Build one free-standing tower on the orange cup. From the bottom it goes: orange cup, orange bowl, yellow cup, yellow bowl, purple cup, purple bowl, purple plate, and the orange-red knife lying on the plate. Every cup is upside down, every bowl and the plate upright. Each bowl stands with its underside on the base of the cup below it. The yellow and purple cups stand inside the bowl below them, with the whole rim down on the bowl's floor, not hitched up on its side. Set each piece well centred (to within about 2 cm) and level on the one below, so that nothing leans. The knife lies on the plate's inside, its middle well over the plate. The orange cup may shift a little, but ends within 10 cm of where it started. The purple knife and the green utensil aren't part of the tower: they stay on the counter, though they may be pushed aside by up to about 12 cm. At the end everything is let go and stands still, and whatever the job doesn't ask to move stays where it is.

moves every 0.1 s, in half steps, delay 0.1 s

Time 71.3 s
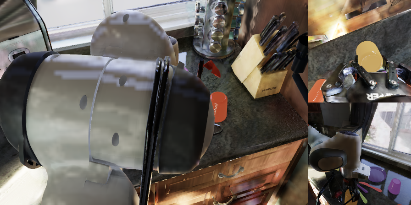C546 R505699402499600497400500505063e490564308

R494516505
R494512505
R494506505
R494502505
R494500505
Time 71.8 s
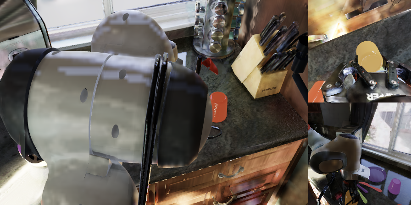C546 R505701402500600497400500505063e490565310

R494500505
R494500505
R494500500
R494500498
R496498499
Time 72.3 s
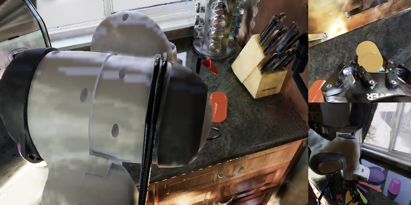C546 R504702403500600499400500504063e490565310

R498496499
R501494498
R501494498
R501496496
R501498496
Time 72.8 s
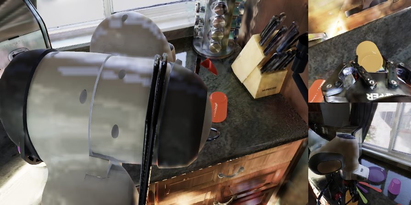C546 R504702403500600500400500505063e490565310

hold
hold
hold
hold
hold
R502500501498500499525
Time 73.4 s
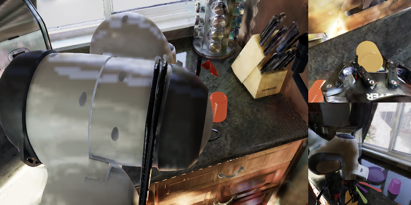C546 R504701403500600500400500505063e490564309

R502500501498500499525
R502498501498500499525
R502498501498500499518
R502480501498500499509
R502460501
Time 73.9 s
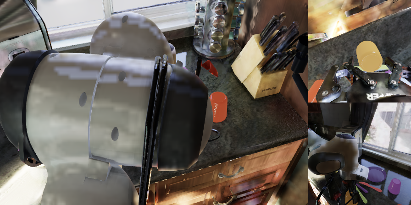C546 R504701403500600500400500505088e490564309

R501438503500502500500
R503424505500504500500
R502426521500518500460
R501434538500532500460
R500458559498542499460
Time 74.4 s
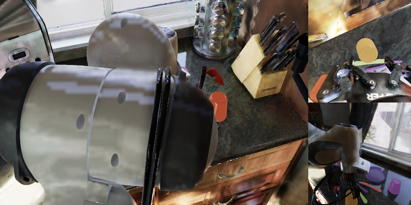C546 R504691405499600501401499511080e490564304

R498478573496548499465
R497500583496550499474
R495516589496552501483
R494528592495552503493
R493532594494552505500
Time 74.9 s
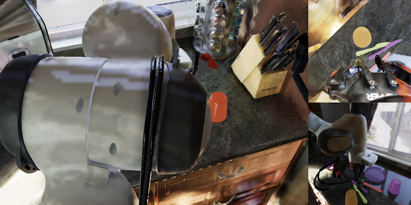C546 R504685416501600502408500540039e489565309

R493534594494552505500
R493534594495552503500
R492536592495552503500
R491538589497550503500
R489540581496544505500
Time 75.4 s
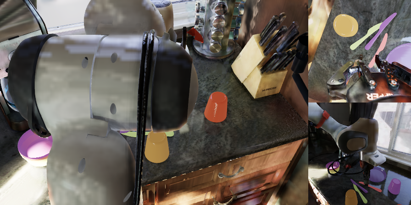C546 R504689431502600502427500568039e488568324

R487540574496540505500
R488534553495528503500
R488532544495524503500
R487532540497522503500
R488526532497518503500
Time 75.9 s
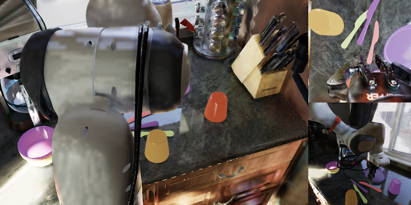C546 R504693441502600501443500582039e486573334

R489528528497516503500
R488528524497516503500
R489528522497514503500
R490530520497510503500
R490530518497506503500
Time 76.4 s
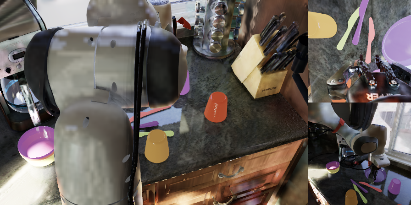C546 R504696444502600501451500587039e486575338

R491528516
R489528513
R489528513
R490524512
R490522512
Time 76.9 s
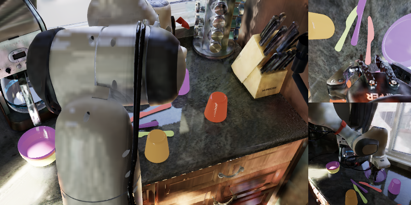C546 R504698445501600499453501588039e486576341

R490518512
R490516512
R490514512
R490514512
R495514511
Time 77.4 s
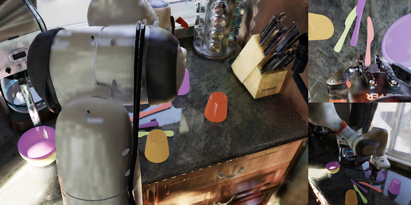C546 R503699445501600499453501588039e486577341

R498512508
R503506505
R503502503
R504498501
hold
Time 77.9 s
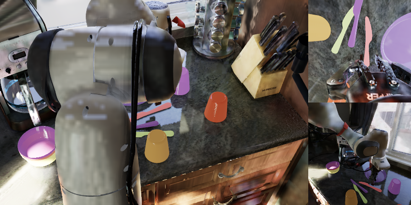C546 R503701447500600499454501589039e485578343

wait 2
R499498497
R499498497
R499498497
R499498497
R499498497
R499498497
R499498497
R499498497
R499498497
R499498497
R499498497
R495516494
R492532493
R490544493
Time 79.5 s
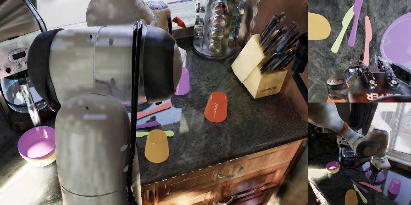C546 R503701447500600499453501588039e485578343

R489550495
R494540500
R497538503
R498534506
R498528506
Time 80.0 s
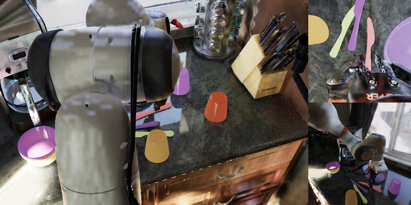C546 R502707445500600499453501588039e484579345

R498528506
R498530506
R498526506
R498526506
R498526506
